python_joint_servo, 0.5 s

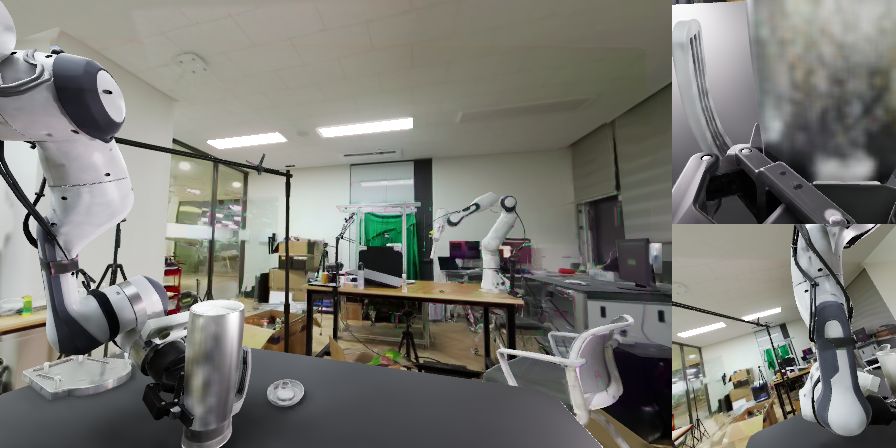R joints 42 59 -9 -98 -40 100 -23, 470 72 78, -7 -94 -34, -100 9 -3, 82. Camera 95 -324 366, 91 40 9, 40 -92 1
arm.servo_j([0.732, 1.028, -0.163, -1.707, -0.698, 1.737, -0.394])
arm.gripper.move(0.082)

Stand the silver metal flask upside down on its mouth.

arm.servo_j([0.659, 0.438, -0.170, -2.069, -0.632, 1.877, -0.569])
arm.gripper.move(0.042)
